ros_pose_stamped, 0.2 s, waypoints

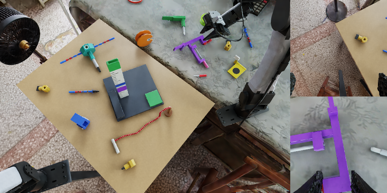R 355 -391 64, 11 67 -73, 99 -1 14, 34. L 268 446 308, 45 0 -89, 2 -100 1, 94. Camera -83 15 709, 36 -10 -93, -32 -95 -2
right_pose: {position: {x: 0.3551, y: -0.3910, z: 0.0637}, orientation: {x: -0.642, y: -0.674, z: -0.302, w: 0.206}}
right_gripper: {position: 0.0338}
left_pose: {position: {x: 0.2682, y: 0.4460, z: 0.3077}, orientation: {x: 0.973, y: 0.011, z: 0.232, w: 0.001}}
left_gripper: {position: 0.0940}

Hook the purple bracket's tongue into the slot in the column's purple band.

right_pose: {position: {x: 0.3590, y: -0.3889, z: 0.0671}, orientation: {x: -0.637, y: -0.689, z: -0.299, w: 0.174}}
right_gripper: {position: 0.0342}
left_pose: {position: {x: 0.2681, y: 0.4460, z: 0.3077}, orientation: {x: 0.973, y: 0.011, z: 0.232, w: 0.001}}
